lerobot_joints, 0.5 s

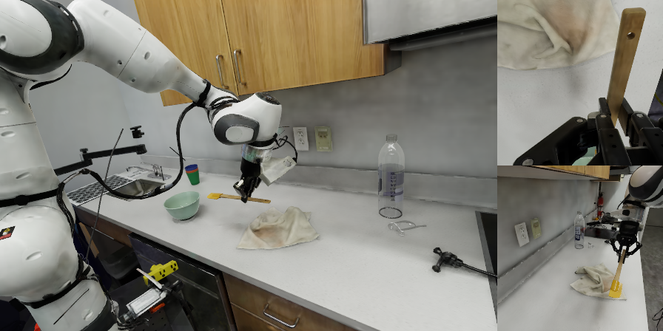R joints -4 4 4 -130 30 124 -124, 490 85 181, -11 41 -91, -96 -27 0, 15. Camera 137 -555 541, 49 81 -32, 81 -56 -17
{"j1.pos": -4.0, "j2.pos": 3.8, "j3.pos": 3.8, "j4.pos": -129.9, "j5.pos": 30.0, "j6.pos": 123.5, "j7.pos": -124.4, "grip.pos": 17}

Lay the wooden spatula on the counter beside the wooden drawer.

{"j1.pos": -13.4, "j2.pos": 14.6, "j3.pos": -3.9, "j4.pos": -117.1, "j5.pos": 27.0, "j6.pos": 114.4, "j7.pos": -136.3, "grip.pos": 0}
